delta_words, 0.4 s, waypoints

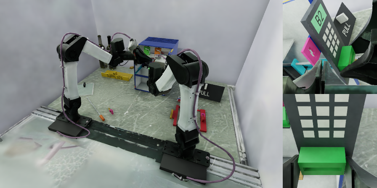R 126 441 851, 38 -2 92, 92 1 -38, 46. L 50 355 870, 98 -9 -17, -12 41 -90, 0. Camera 627, 0 58 82, 100 0 0

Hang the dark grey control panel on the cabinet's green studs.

R left 3 down 15 near 3 tipnear 2 ccw 1 open 15 L right 0 tipaway 0
